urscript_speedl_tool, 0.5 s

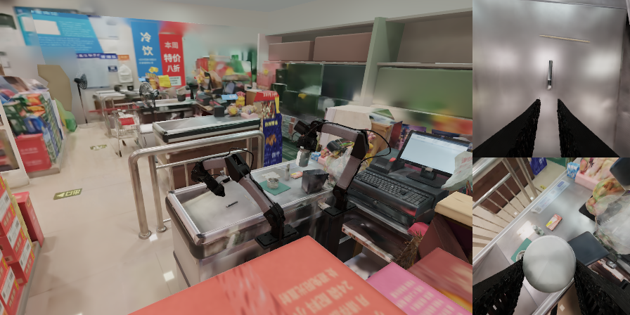R 428 532 1448, 6 75 66, 95 17 -28, 67. L -85 762 1299, 50 81 30, 54 -2 -84, 28. Camera 836, 0 37 93, 100 0 0

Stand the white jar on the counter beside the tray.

speedl(in_tool([-0.104, -0.062, 0.046, 0.07, -0.02, -0.14]), a=5) # right
rq_move(118) # right
speedl(in_tool([0.000, 0.000, 0.000, 0.00, 0.00, 0.00]), a=5) # left
rq_move(178) # left
